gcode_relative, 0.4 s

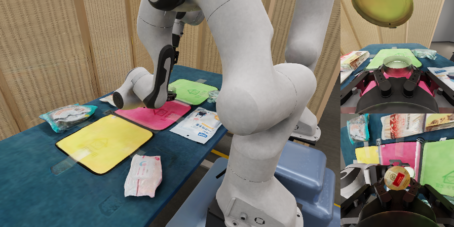R 523 -89 192, -1 36 -93, 0 -93 -36, 74. L 514 -97 65, -2 -96 -26, -100 3 -2, 73. Camera -68 691 520, 51 -70 -50, -81 -59 0

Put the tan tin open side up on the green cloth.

T1 G91 G1 X-0.9 Y-25.5 Z2.6 A8.1 B0.0 C-0.1 S34.1
T2 G91 G1 X-2.0 Y-48.1 Z-1.3 A4.1 B0.1 C-0.2 S33.4
